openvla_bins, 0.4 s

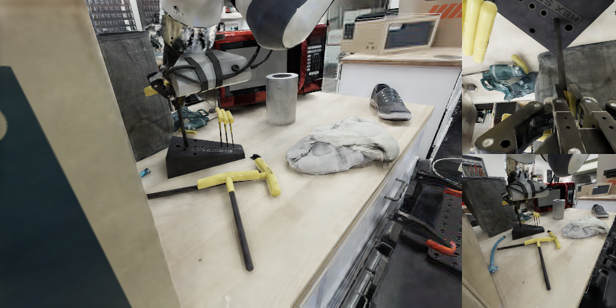R -121 -123 509, -29 42 86, -83 34 -45, 12. Camera 294, -8 -87 -48

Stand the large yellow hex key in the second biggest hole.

129 134 132 128 128 128 0
